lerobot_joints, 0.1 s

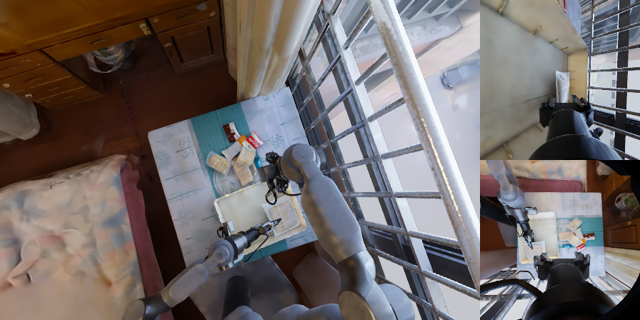R joints -70 -54 10 93 67 0 -66, 382 -456 295, 4 13 -99, 94 -34 0, 88. L joints 13 -89 59 -90 -137 16 -34, 210 -380 40, -20 -81 -56, -14 -54 83, 45. Camera 413 -333 1361, 7 -6 -100, -62 -79 1
{"right_j1.pos": -70.5, "right_j2.pos": -54.0, "right_j3.pos": 9.7, "right_j4.pos": 92.8, "right_j5.pos": 67.0, "right_j6.pos": 0.0, "right_j7.pos": -66.1, "right_grip.pos": 100, "left_j1.pos": 12.7, "left_j2.pos": -89.2, "left_j3.pos": 58.6, "left_j4.pos": -90.0, "left_j5.pos": -137.1, "left_j6.pos": 16.0, "left_j7.pos": -33.9, "left_grip.pos": 51}

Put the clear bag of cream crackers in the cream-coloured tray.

{"right_j1.pos": -70.5, "right_j2.pos": -54.0, "right_j3.pos": 9.7, "right_j4.pos": 92.8, "right_j5.pos": 67.0, "right_j6.pos": 0.0, "right_j7.pos": -66.1, "right_grip.pos": 100, "left_j1.pos": 13.2, "left_j2.pos": -89.3, "left_j3.pos": 58.9, "left_j4.pos": -89.2, "left_j5.pos": -137.1, "left_j6.pos": 16.3, "left_j7.pos": -33.2, "left_grip.pos": 52}
